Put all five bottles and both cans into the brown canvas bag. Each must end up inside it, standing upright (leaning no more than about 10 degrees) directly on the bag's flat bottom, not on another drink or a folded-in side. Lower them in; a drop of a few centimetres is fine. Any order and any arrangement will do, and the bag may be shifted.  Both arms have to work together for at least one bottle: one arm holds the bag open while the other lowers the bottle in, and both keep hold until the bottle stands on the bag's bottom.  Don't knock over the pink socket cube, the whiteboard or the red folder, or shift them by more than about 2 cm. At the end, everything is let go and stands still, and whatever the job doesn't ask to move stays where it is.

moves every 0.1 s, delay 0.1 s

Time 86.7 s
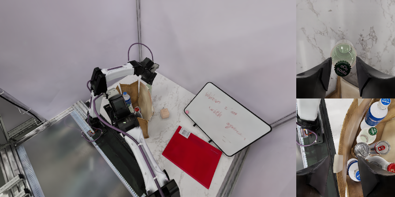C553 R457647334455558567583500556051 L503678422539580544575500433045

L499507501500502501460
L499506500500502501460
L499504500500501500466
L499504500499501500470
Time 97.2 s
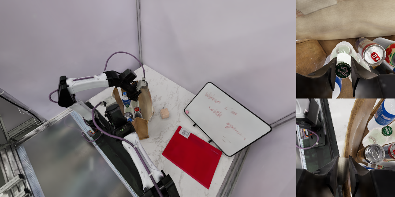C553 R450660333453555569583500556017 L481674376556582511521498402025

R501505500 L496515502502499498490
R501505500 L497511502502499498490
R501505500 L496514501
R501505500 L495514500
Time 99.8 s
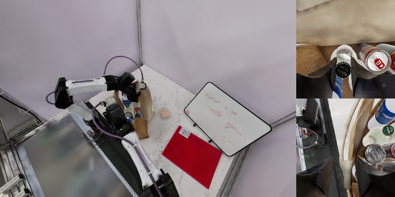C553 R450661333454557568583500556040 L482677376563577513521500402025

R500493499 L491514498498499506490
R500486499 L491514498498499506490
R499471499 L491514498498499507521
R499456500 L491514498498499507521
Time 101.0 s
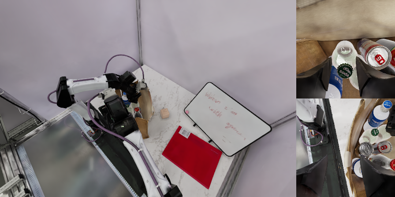C553 R456641329453555569583501555059 L481674377558580513522500402045

R559474503524519511500 L507444464494511490500
R552468507527518512500 L509442448491516487500
R533460509528513512500 L508435439490519483500
R521455511527509512500 L505429438490519480500
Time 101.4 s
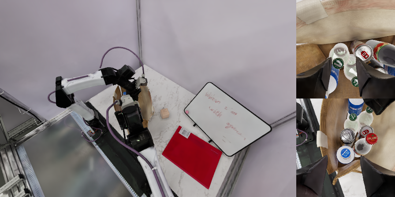C553 R474646326464549579591499542060 L483661370564577506513497401045

R510454511523506510500 L496435456494513482507
R505457511520505509500 L490442473499507485507
R502459509517504508500 L481455505504493490513
R502462507516503507500 L474463529508482493508
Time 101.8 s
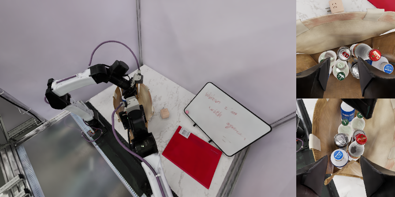C553 R478644328465541584592499538060 L483646360574567497502494400052

R502463506515503507500 L465470551508469495506
R503464505514503506500 L460472564507460495500
R503466505513503506500 L462474558505460494500
R502472505511503505500 L466476548503464492500
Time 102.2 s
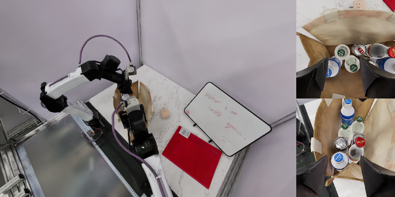C553 R478640328465536586593500537060 L474640374573564522528502404059

R501480506509502503500 L476479531501473492500
R499489506505501502500 L483482522500480492500
R499495504 L491485511500488493500
R499499502 L496487505500493494500
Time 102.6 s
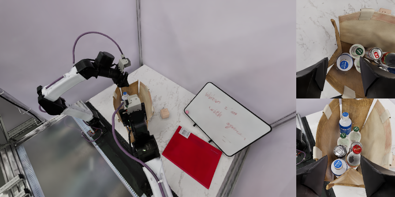C553 R478634329466528590594500535060 L467638385566562542552502414059

R499502501 L499487502501496494500
R499503501 L500487501501497495500
R499503501 L500487500501498495500
R499503501 L500487500501498495500
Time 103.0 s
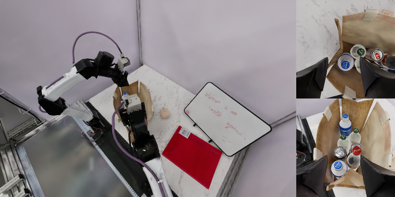C553 R478634329466527590594500535060 L466638385565562543554502416059

R499502500 L500487500501498495500
L500487500502499495500
L501489501502499496500
L502491502502500497500
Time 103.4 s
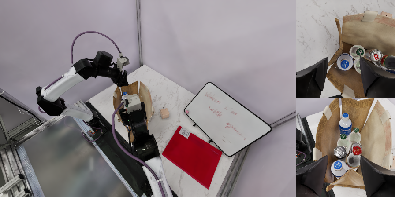C553 R478634330466527590594500535060 L465637385566561544556500417059

L502494502
L502498501
hold
hold
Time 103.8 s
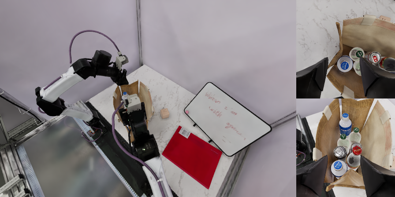C553 R478634330466527590594500535060 L466634385567558545556500417059

hold
L500502500
L500502500
L500502500
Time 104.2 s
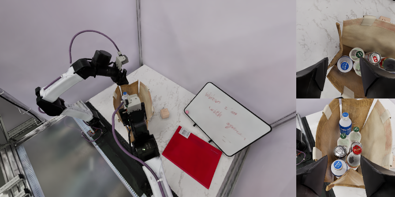C553 R478635329466528590594500535060 L466634385568558546556500417059

L500502500
R500498500 L500502500
R500498500
R500498500
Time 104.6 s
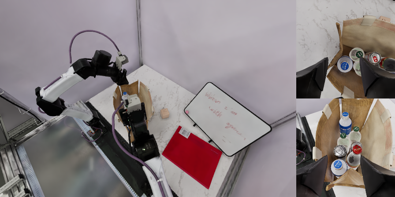C553 R478635329466528590594500535060 L466634385568558546556500417059

R500498500
R500498500
R500498500
R500498500
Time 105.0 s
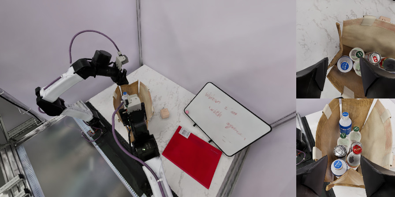C553 R478635329466528590594500535060 L466634385568558546556500417059

R500498500
R500498500
R500498500
R500498500
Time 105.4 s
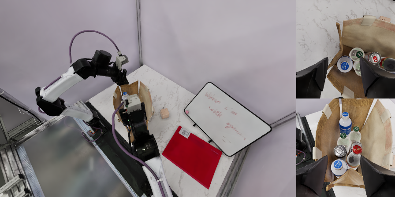C553 R478635329466528590594500535060 L466634385568558546556500417059

R500498500
done
